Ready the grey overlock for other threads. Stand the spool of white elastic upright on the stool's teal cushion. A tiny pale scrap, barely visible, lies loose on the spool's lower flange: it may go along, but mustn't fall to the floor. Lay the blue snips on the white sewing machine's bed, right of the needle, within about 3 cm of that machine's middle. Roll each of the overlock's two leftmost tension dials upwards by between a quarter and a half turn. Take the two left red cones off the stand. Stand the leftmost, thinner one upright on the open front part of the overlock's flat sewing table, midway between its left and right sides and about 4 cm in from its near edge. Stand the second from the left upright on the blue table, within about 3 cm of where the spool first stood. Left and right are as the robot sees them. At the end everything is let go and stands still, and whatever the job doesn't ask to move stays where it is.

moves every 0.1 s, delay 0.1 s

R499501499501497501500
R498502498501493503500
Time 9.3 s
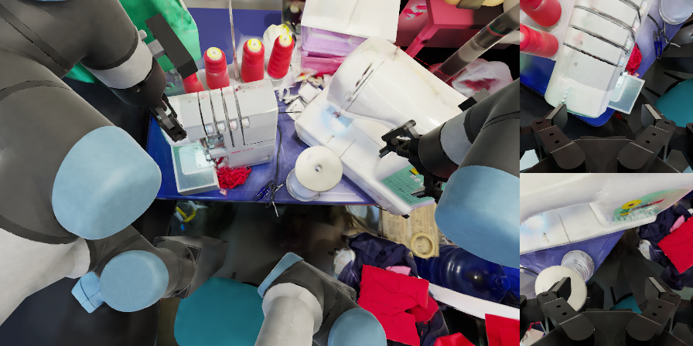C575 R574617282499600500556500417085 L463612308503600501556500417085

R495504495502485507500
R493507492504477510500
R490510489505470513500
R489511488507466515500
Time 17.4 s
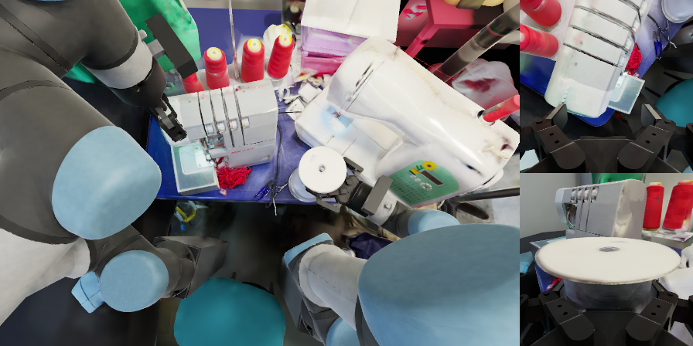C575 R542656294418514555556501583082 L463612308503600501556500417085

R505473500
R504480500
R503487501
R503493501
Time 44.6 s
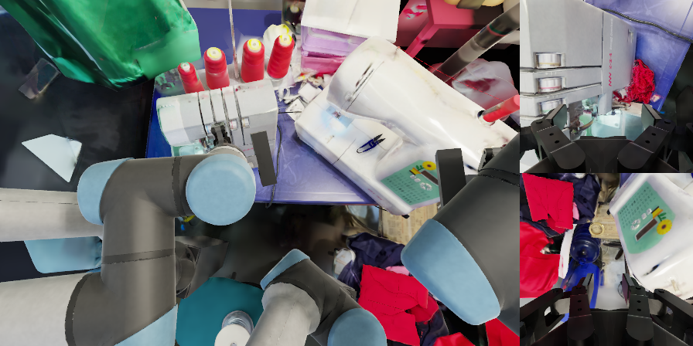C575 R601603266550587497507500600034 L488635297489589544521545413085

hold
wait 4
L499510499
L499520499
L498519504
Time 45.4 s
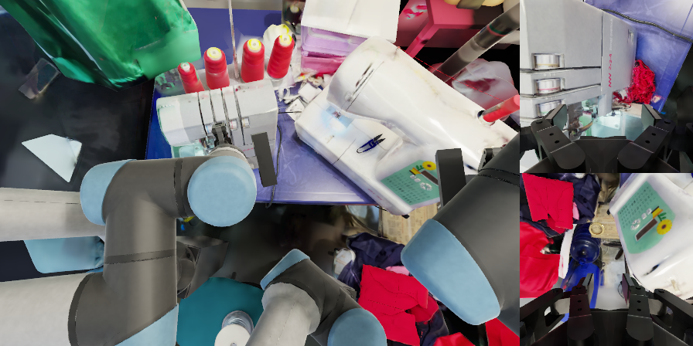C575 R601603266550586497507500600034 L488636297489589544521545414085

L497516509
L497507511
L497501511
L497494509
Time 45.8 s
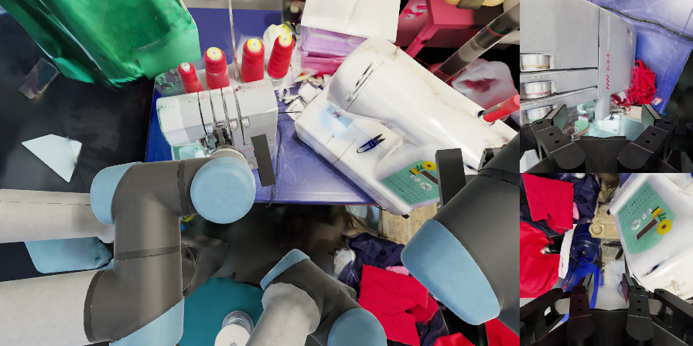C575 R601603266550587497507500600034 L488640299490589544521545413085

L497489508
L498485506
L498482506
L499481504
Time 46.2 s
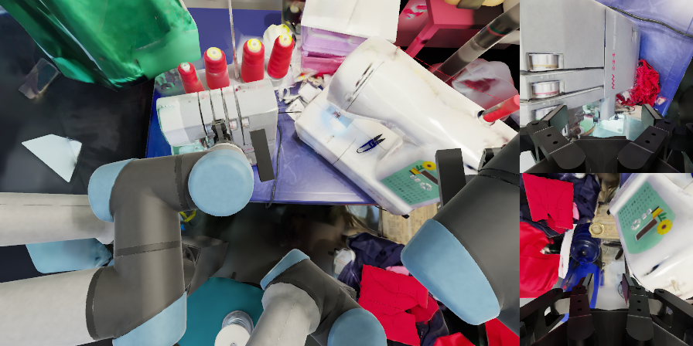C575 R601603266550587497507500600034 L487637301489589544521545413085

L499480503
L500483497
L501485492
L502497488
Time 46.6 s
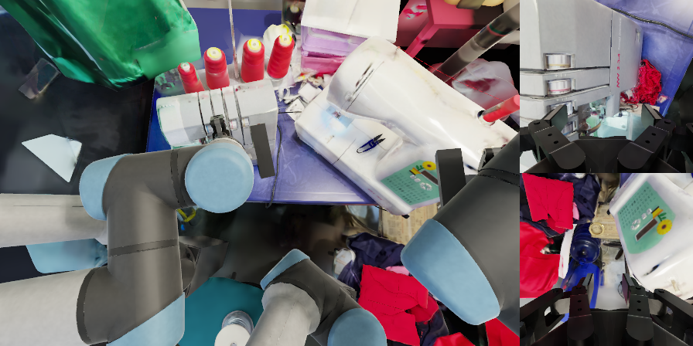C575 R601603266550587497507500600034 L487634301489589544521545413085

L503509486
L503519489
L501526492
L499522500
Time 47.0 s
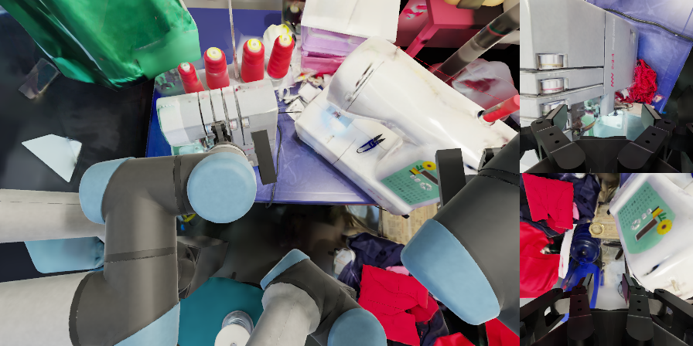C575 R601603266550587497507500600034 L488636298489589544521546413085

L498515507
L497507510
L497500511
L497493510
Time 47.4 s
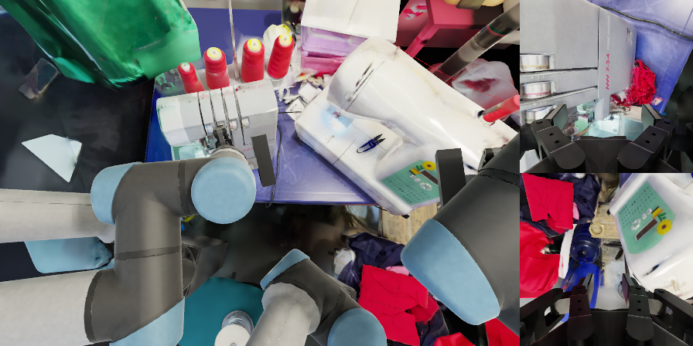C575 R601603266550587497507500600034 L488640299489589544521545413085

L497489508
L498485506
L498482506
L498481504
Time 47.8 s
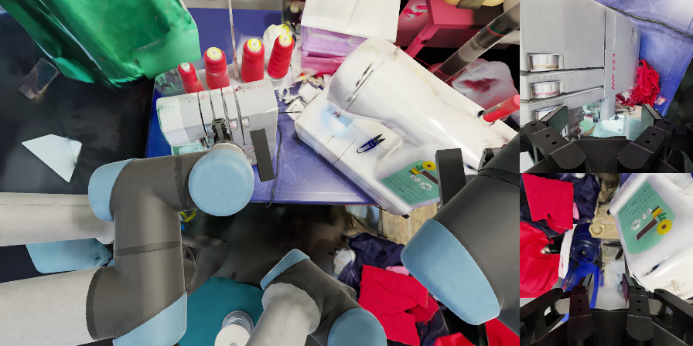C575 R601603266550587497507500600034 L488638301489589544521545413085

L499480503
L500483497
L501485492
L493497485
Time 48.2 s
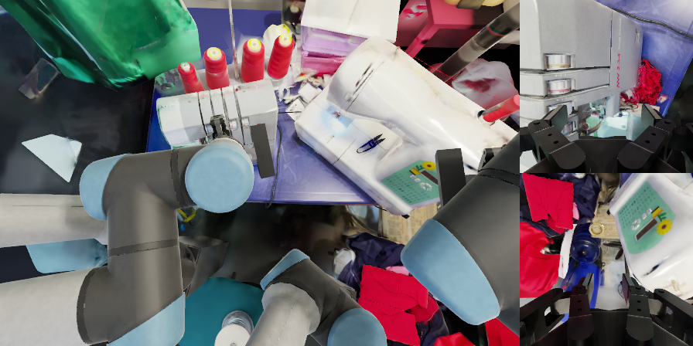C575 R601603266550587497507500600034 L487634301489589544521545413085

L485509480
L481519483
L480526487
L484522497
